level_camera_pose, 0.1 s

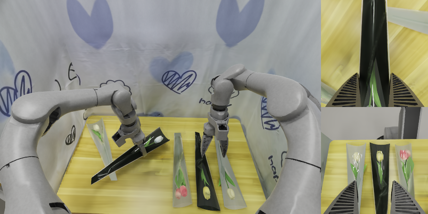R 237 768 474, 2 96 -29, -100 3 3, 86. L -112 848 556, 11 99 8, -60 0 80, 77. Camera 937, 0 70 72, 100 1 0
R559692369502596471400503503086 L472712389511599508440500580077

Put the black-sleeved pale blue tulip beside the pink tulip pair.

R559692369502596471400503503087 L474712385512599505454501589076
